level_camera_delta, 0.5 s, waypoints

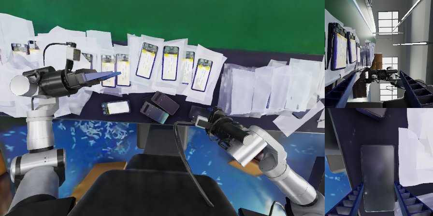R 207 676 -199, -27 96 5, 24 1 97, 63. L -169 500 5, 97 1 25, 1 -100 0, 90. Camera 716, -1 97 -23, 100 1 0

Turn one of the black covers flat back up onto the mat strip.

R502514496501499498489 L500500500500500500501
